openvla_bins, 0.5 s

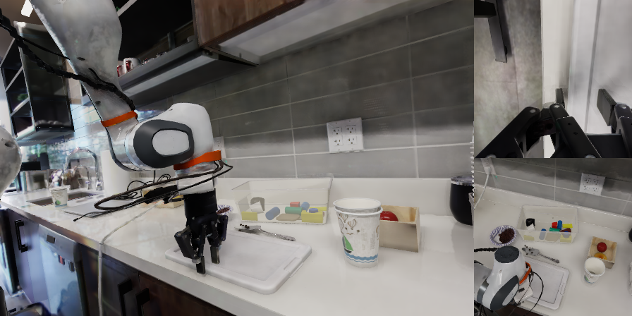R -64 231 521, 10 99 5, 62 -10 78, 40. Camera 268, -11 -99 -5

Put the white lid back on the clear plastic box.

128 128 128 128 128 127 0
